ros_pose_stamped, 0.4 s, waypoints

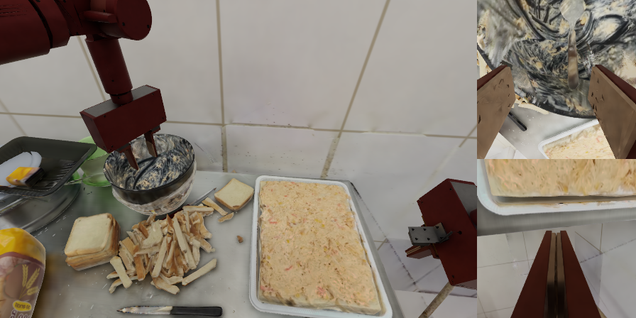R 478 -338 158, 17 7 -98, 98 -14 16, 0. L 662 215 232, -1 0 -100, 83 -55 -1, 45. Base. Camera 271 -2 570, 75 0 -66, 0 -100 0
right_pose: {position: {x: 0.4781, y: -0.3379, z: 0.1576}, orientation: {x: 0.749, y: 0.656, z: 0.086, w: 0.030}}
right_gripper: {position: 0.0000}
left_pose: {position: {x: 0.6619, y: 0.2146, z: 0.2322}, orientation: {x: -0.880, y: -0.474, z: 0.003, w: 0.002}}
left_gripper: {position: 0.0445}
base: {forward: 0.0000, left: 0.0000, turn_left: 0.000}

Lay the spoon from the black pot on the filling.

right_pose: {position: {x: 0.4781, y: -0.3380, z: 0.1576}, orientation: {x: 0.750, y: 0.655, z: 0.087, w: 0.029}}
left_pose: {position: {x: 0.6619, y: 0.2147, z: 0.2320}, orientation: {x: -0.880, y: -0.474, z: 0.003, w: 0.002}}
left_gripper: {position: 0.0436}
base: {forward: 0.0171, left: -0.0116, turn_left: 0.010}
